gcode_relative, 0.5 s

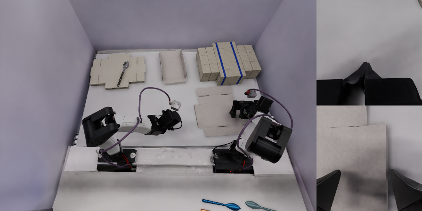R 256 -385 22, 69 10 -71, 6 -100 -8, 87. L 186 14 46, 64 -33 -69, -42 -91 4, 0. Camera -195 47 964, 46 4 -88, 1 -100 -4

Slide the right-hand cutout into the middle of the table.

T1 G91 G1 X1.6 Y75.7 Z4.7 A0.1 B-0.9 C-2.3 S86.8
